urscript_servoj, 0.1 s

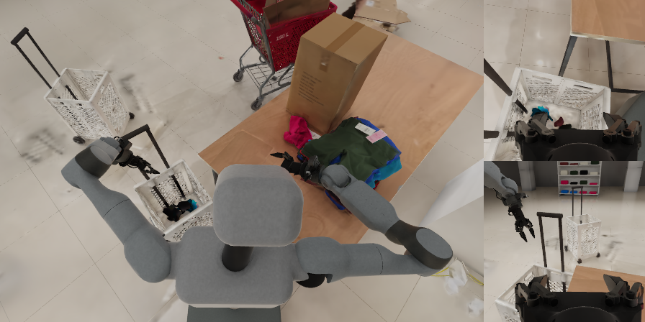R joints 1 2 -46 118 72 -10 -28, 461 -131 315, 45 79 -41, 87 -49 0, 89. L joints -51 -47 146 -60 -101 2 53, 532 431 114, 20 -45 -87, -67 -71 21, 88. Camera -152 -5 1287, 53 -1 -85, 1 -100 2
servoj([0.0253, 0.0349, -0.8020, 2.0633, 1.2480, -0.1824, -0.4887]) # right
rq_move(1) # right
servoj([-0.8969, -0.8160, 2.5500, -1.0554, -1.7633, 0.0324, 0.9200]) # left
rq_move(3) # left

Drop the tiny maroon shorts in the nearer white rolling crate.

rq_move(0) # right
servoj([-0.9660, -0.7757, 2.5946, -1.0523, -1.7289, 0.0257, 0.9762]) # left
rq_move(0) # left
